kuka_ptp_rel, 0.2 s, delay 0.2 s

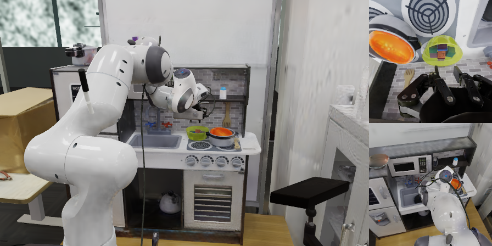R joints -12 43 -3 -87 13 169 -14, 828 -231 108, 62 -14 -77, 22 97 0, 39. Camera -571 -264 537, 95 6 -30, 6 -100 0

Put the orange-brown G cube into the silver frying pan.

PTP_REL {A1 -1.54, A2 3.27, A3 1.75, A4 3.72, A5 0.07, A6 -0.54, A7 -2.04}
GRIP(38.7)
